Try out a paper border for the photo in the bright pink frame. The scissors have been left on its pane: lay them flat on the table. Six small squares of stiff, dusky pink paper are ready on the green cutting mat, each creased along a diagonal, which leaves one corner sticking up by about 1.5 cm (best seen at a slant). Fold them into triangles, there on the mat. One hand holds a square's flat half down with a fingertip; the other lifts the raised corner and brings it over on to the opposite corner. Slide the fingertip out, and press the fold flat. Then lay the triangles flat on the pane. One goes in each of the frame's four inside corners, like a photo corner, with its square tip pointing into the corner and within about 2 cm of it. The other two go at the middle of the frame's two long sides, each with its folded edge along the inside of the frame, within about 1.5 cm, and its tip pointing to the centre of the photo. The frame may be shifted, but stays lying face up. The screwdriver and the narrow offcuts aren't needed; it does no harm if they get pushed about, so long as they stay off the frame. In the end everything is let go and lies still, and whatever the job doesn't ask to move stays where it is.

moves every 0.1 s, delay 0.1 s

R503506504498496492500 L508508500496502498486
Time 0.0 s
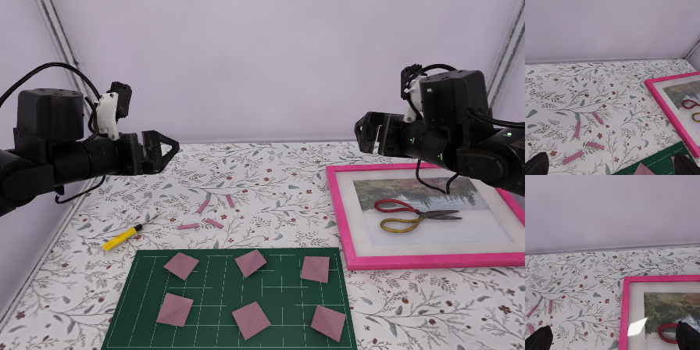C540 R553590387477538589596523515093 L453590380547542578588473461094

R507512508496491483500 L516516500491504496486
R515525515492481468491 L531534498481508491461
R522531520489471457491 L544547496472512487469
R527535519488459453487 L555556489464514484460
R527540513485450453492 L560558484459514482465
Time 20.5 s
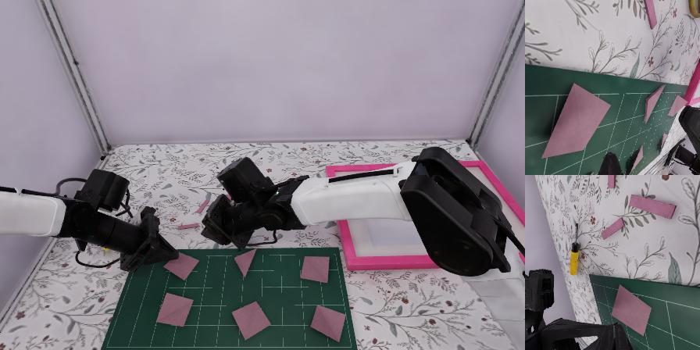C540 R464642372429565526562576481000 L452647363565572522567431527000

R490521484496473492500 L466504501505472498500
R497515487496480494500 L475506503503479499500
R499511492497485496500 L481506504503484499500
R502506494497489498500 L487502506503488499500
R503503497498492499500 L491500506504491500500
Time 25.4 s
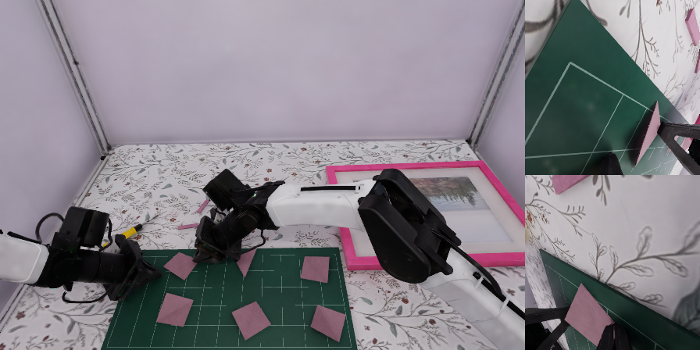C540 R459657367431573501573569497000 L443658360555573540557432546000

R504508499 L513493511
R504507499 L514489511498498500500
R503507499 L515484513
R503506499 L517483513
R503506499 L518485511499497500500
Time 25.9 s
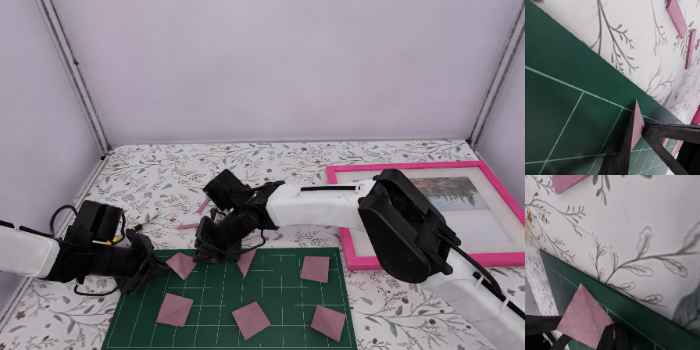C540 R459657367431573501573569497000 L448656363556573540557432545000

R503505499 L517491509498497501500
R503505499 L515494509498497501500
R503504499499499499500 L513497510498497501500
R503504499 L512498510498497500500
R502496500500499500500 L509498509499497500500
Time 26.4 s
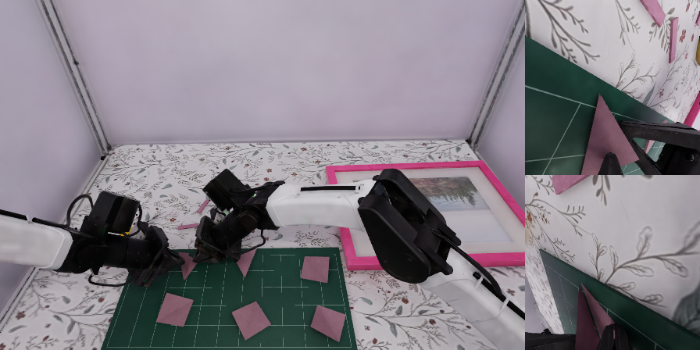C540 R459657367431573501573569497000 L455654364556573539558432546000

R501488501500499501500 L506497509500497500500
R504481502 L505495509501497499500
R507475504 L506495510502497499500
R514471506 L507498511
R520467507499498499500 L508501512502498499500
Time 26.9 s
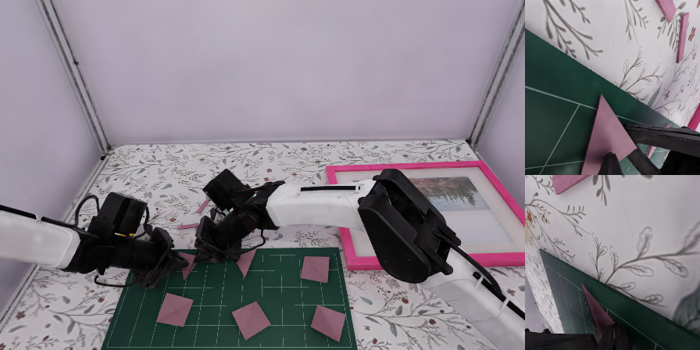C540 R460657367431573501573569497000 L457656364554575538558434548000

R525464507498497498500 L503504508500498502500
R527461509499496498500 L497507504498498505500
R525459509500496501500 L495504503498498505500
R522458508501496503500 L494505502498498505500
R519459506502496504500 L500491507501498500500
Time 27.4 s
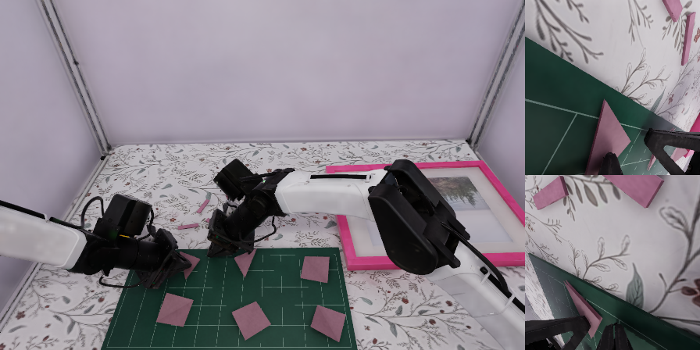C540 R468655370436577498577563494000 L458657365554575538558434548000

R518463504502496504500 L506478512506499495500
R516467503502496504500 L507470513508499494500
R515470503502496504500 L507463515510499493500
R504469496503499503500 L504461514511505498500
R495468488503502503500 L502463513512512502500
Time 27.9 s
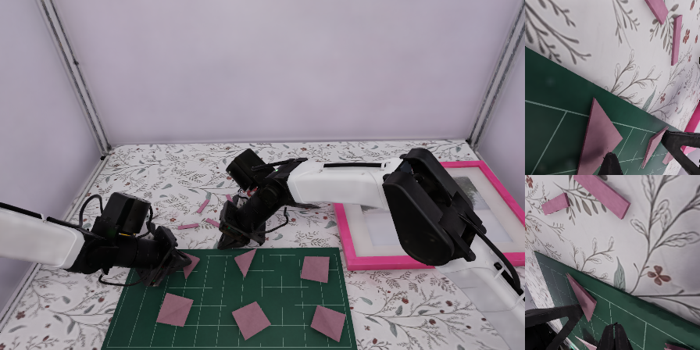C540 R474652372437577497577563494000 L458653366555572541557431545000

R481466472505509503500 L496468507512526511500
R471465460506515503500 L491472500511539518500
R463465449507520505500 L483478490509550520500
R461463447507525507500 L480484479506557520500
R469467455507528510500 L478495465500562516500
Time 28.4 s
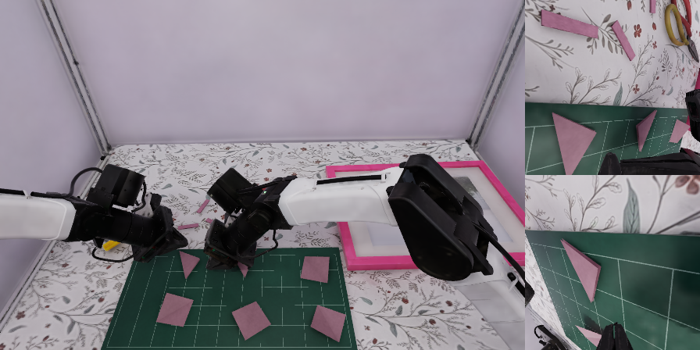C540 R467651355440580505579560489000 L457644370556576533576437514000

R476471464506531511500 L477505454493564512500
R484475475505529512500 L479511449487560504500
R487476481505527512500 L481509448483555497500
R492479489504523511500 L486507452481545491500
R494481493504519510500 L490504458480535488500
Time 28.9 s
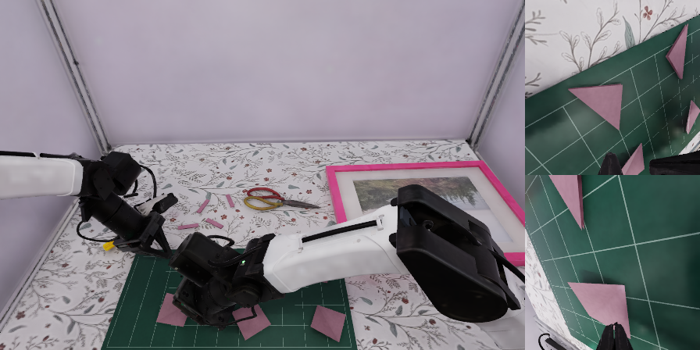C540 R460654334442578523573562472000 L449648361554584490577446465000

R496482499503515509500 L494502465482524488500
R497485503503511507500 L496500471483516489500
R498486506503508506500 L498496479486510491500
R498487506503506505500 L500494486489505492500
R498487505503504504500 L501490491492502493500
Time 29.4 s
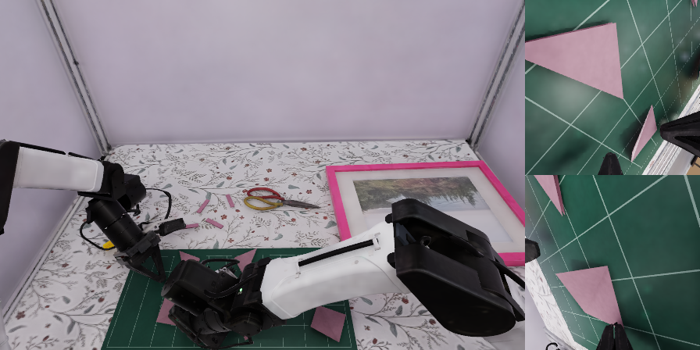C540 R460655331443575532566566464000 L447654352553576462562435456000

R498486505502503503500 L501488493493500494500
R498486504502502503500 L501487494494499495500
R498486505502502503500 L501487495494498496500
R498486505502502503500 L501488496494498496500
R498487504502502502500 L501488496494498496500
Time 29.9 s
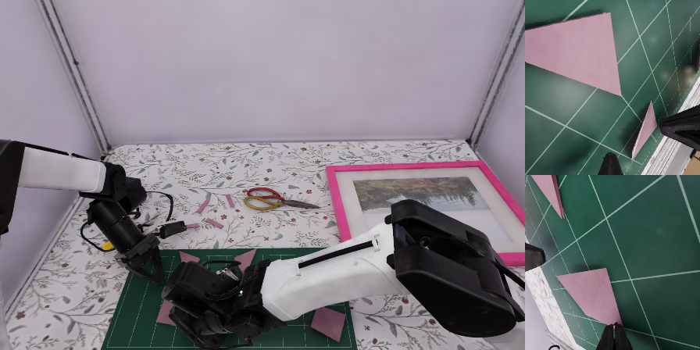C540 R460655331443575533565566463000 L447655351553574460559433455000

R498487503502501502500 L501489496494498497500
R498488502 L500492495495499498500
R498488501 L500496495496499499500
R498489501 L500498496
R498492500
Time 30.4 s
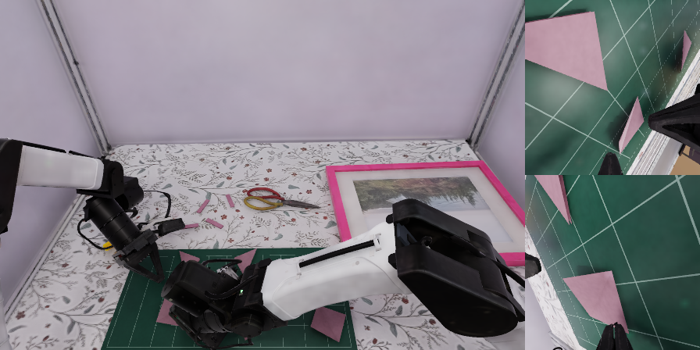C540 R460654332442574535564567463000 L447652351557570457557429459000

R499496500
hold
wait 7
R499505500 L501507498499501501500
R498509500 L502513496498503501500
R498512501 L503518496497503501500
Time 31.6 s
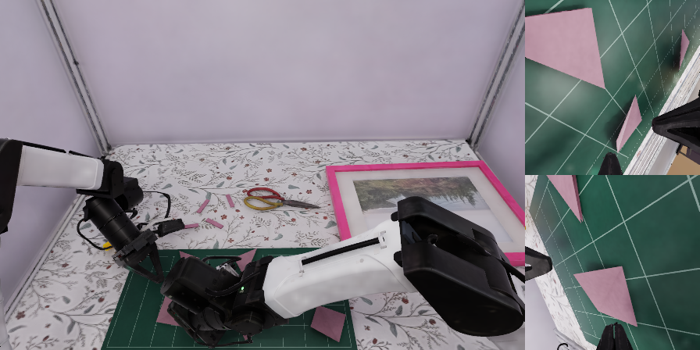C540 R459652332441573536563568463000 L447652350557570456557428460000

R498515501 L502520496497504501500
R498516501 L502516498499504500500
R499518500 L502511499501504500500
R501519500 L503505500503503500500
R501520500499500497500 L503503500503503500500
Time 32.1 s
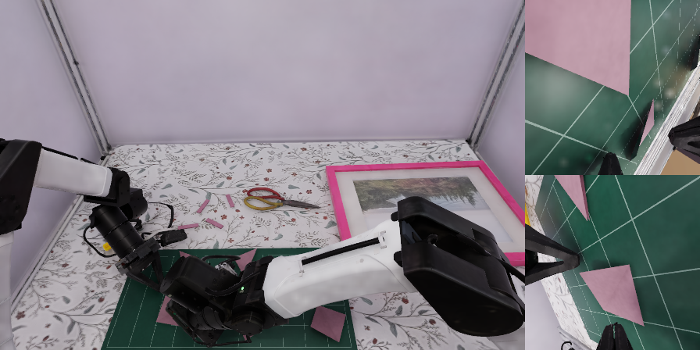C540 R458651333440571536561570464000 L447657349556568452558427464000

R502520500499500497500 L503502500503503500500
R502521500499500496500 L502502499502503500500
R502521500499500496500 L502501499502503500500
R502518500499500497500 L502501498502503500500
R501511500 L502501499502503500500
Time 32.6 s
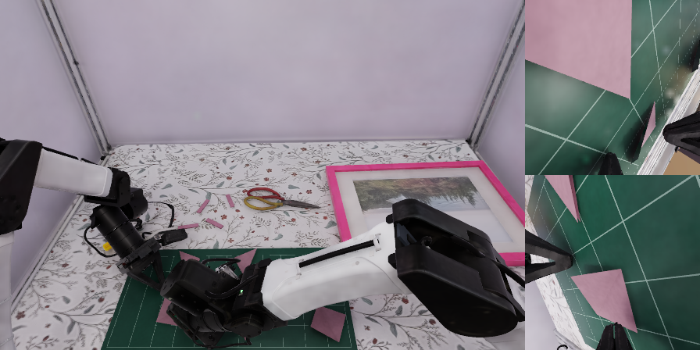C540 R459656333442573535563568463000 L447658350556568453557427463000

hold
R499497500
R499497500
R499497500
R499498500
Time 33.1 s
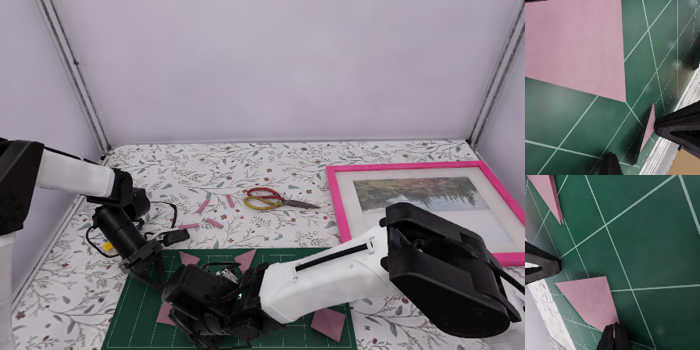C540 R459657333442574535564568463000 L448658349555569452556427461000

R499498500
R499498500
R500498500
R500498500
hold
R501504499500500499500 L503499497498500500500
R502509499499500498500 L505499493497501501500
R502508499500501498500 L508499490496503501500
R503508499 L509499487495503501500
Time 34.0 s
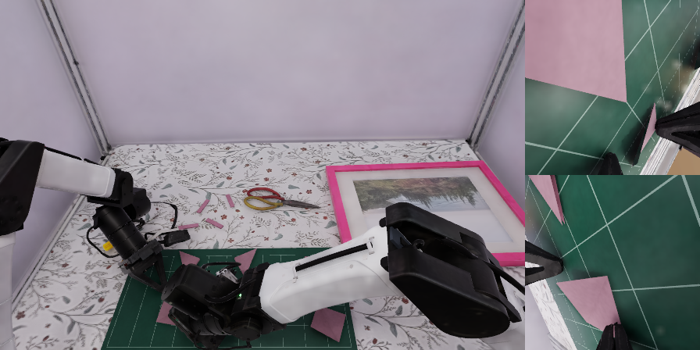C540 R459657333442573535563568463000 L448658349554569452556428460000

R503508499 L509497485494503500500
R503507499 L508494484492501499500
R503507499 L508489482490501499500
R502506499 L509486480488501497500
R502506499 L512484478488502497500
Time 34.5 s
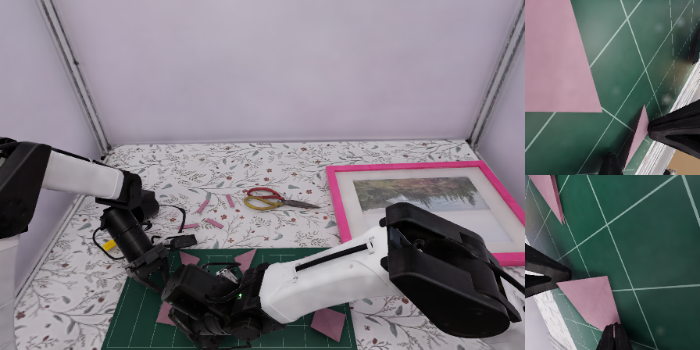C540 R459657333442573535563568463000 L451657345551568447555427459000

R502505499 L515483477488502496500
R502504499 L516485478489502497500
R502503499 L515487480490502498500
R502503499 L513490482491502500500
R502503499 L512492484492502502500
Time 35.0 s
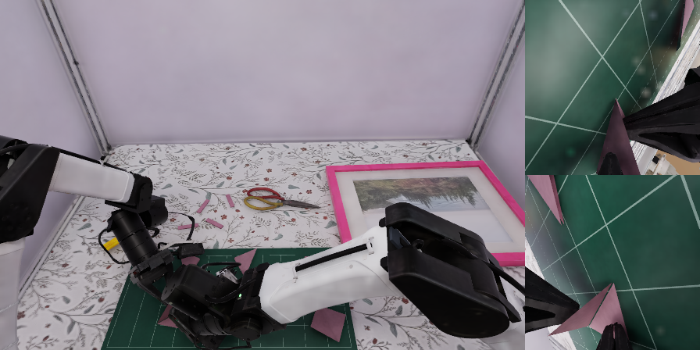C540 R459657333442574535564568463000 L455655338548563439552424461000

R501496499501501500500 L510494488493501502500
R500489500501501501500 L507494491494499502500
R501483497 L505496494494498501500
R502477494 L504498494493498501500
R507473488500501499500 L505501493493498501500
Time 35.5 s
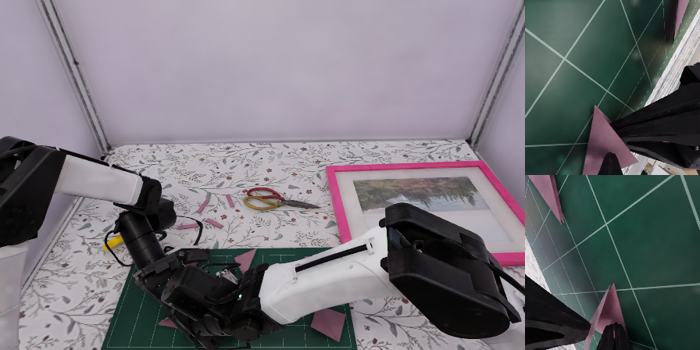C540 R459657332442573536564568463000 L457654336545563436551423460000

R511468482499502498500 L506505492492499502500
R513465479499502497500 L504508496495499503500
R515464480500503497500 L501510501498499505500
R518469490500503498500 L500508504500498505500
R522475501500503499500 L500507505502498505500
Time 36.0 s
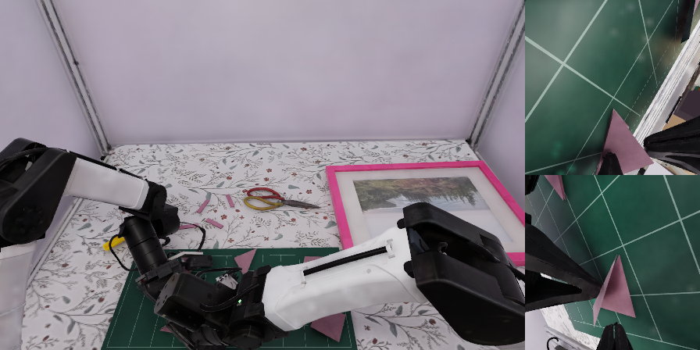C540 R461651325445576535566565462000 L457657334543562434552423462000

R524479508 L503494503500498500500
R526485509 L507480500499498496500
R523488511 L508472501502498494500
R521489511 L509466503505498493500
R521489511500499500500 L513462506512494494500
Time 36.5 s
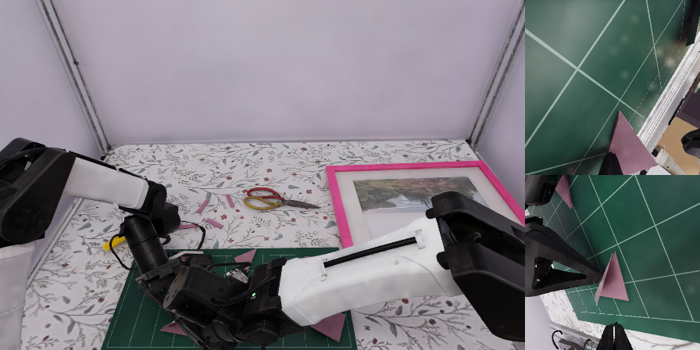C540 R467647325446577536566564461000 L457656335543563436552425460000

R523488510500497502500 L516462506517490497500
R532486512501493505500 L525466507522478500500
R540484513501489507500 L531472509525467502500
R544485511502487509500 L537484513520455501500
R541484509502485511500 L542493520515446497500
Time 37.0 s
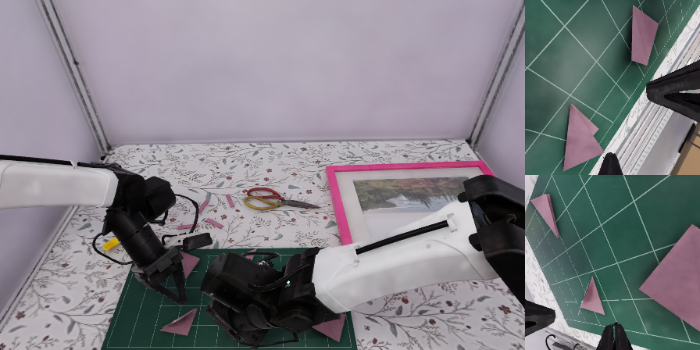C540 R480648330447577534567563462000 L463644334551576460558435451000

R534488503503485511500 L542502523505443492500
R530494499503485509500 L540505523498443488500
R523499496502487507500 L534504522494450486500
R519503495502488505500 L529501521493458485500
R513505495501491504500 L523498519494468487500
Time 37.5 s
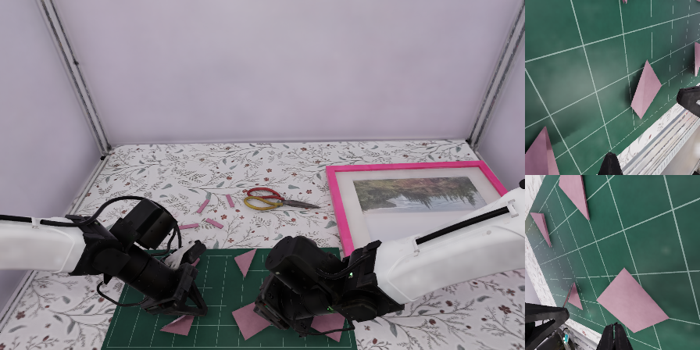C540 R495649332439574528567567470000 L473650333563578494577437487000

R510506495501492503500 L518498516496476489500
R506503496501494502500 L513499513497483492500
R504502497500495502500 L509502509498489495500
R503500498500496502500 L506502508499492497500
R504500499500497501500 L504501506500495497500
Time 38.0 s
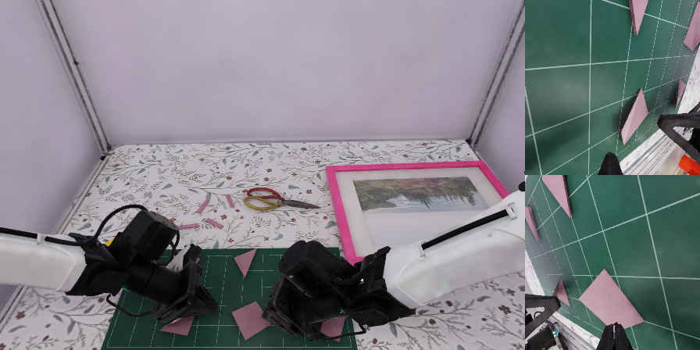C540 R498651331437573525568568473000 L477651335568573504573432508000

R505501498 L504500505501496498500
R505501498 L503500504501497498500
R505501498 L503500504501497498500
R505501498 L503500504501497498500
R504500499 L503500503501498498500
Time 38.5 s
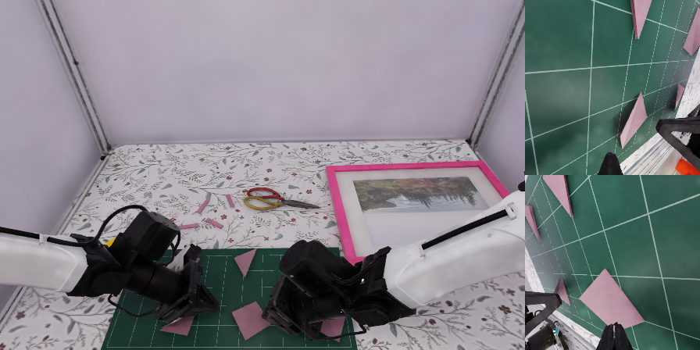C540 R498652331436573524568568474000 L477651336568573505572431510000

R502498499 L502501502
R499495500
R498495500
R498496500
hold
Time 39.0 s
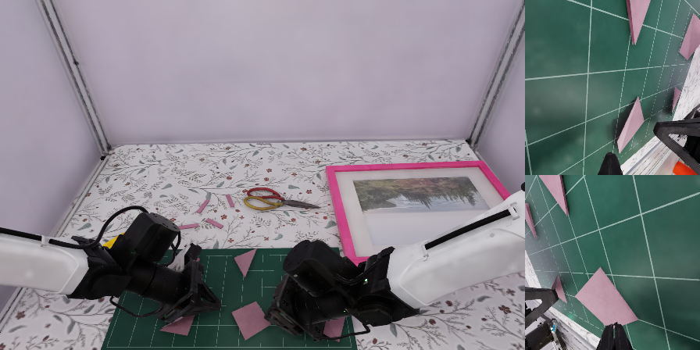C540 R499652331436573523569568475000 L478652337569572507571430510000

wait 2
R500505501 L502506498
R499509501 L504512498499501502500
R499512502499500499500 L505516498
R500517501 L506516499
R501519501499500497500 L505509501500500500500
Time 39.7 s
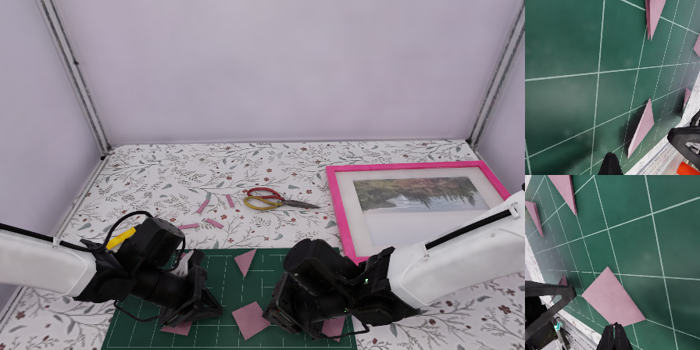C540 R498651331434571524567570475000 L478657336567574505573433511000

R502520500499500496500 L504505502
R502517500499500496500 L503501503
R502514499499500497500 L502499503
R502513499499500497500 L501499502
R502512500
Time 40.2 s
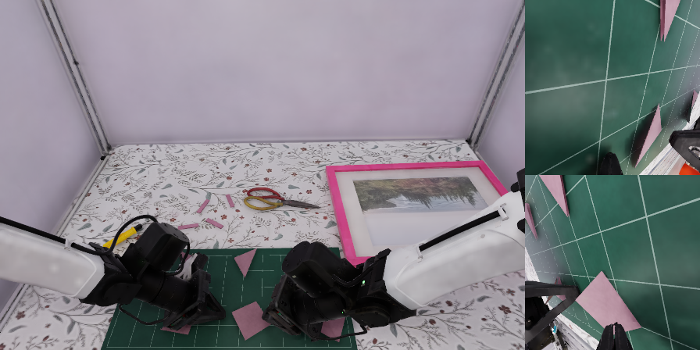C540 R498653332435572523568569475000 L479658336568573505573432511000

R503513499499500497500
R503513499499500497500
R503511499499500497500
R502507500
R501503500
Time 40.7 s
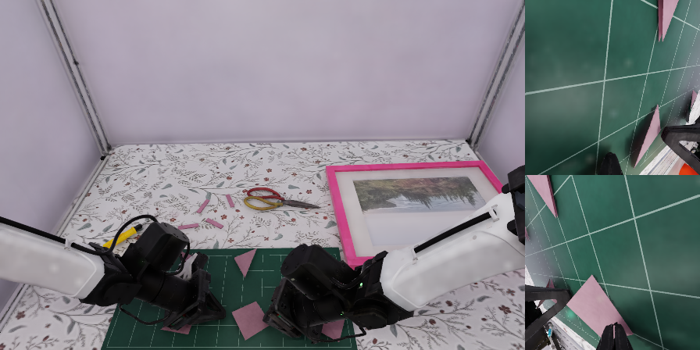C540 R499655331436573523569568475000 L479658336568573505573432510000

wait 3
R502505500499500499500 L504499500
R503510500499500498500 L508499500
R503509500498500498500 L512499499
R502506499498499499500 L516498498
R503505499498499498500 L518495498
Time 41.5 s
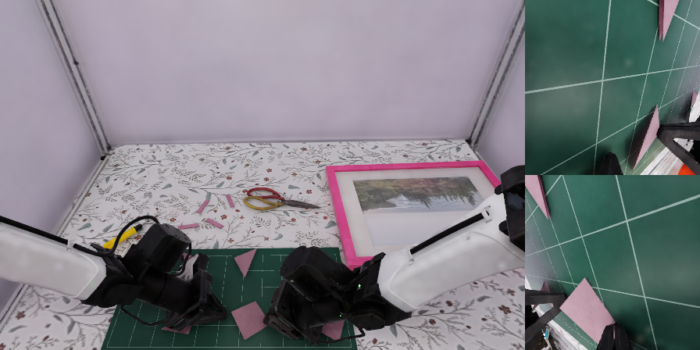C540 R499657332436574522569567475000 L481658335568573505572432511000

R503505499 L518493498
R503505499 L519488499499501501500
R503505499 L520484499
R503504499 L522484499
R503504499 L521487496500499501500
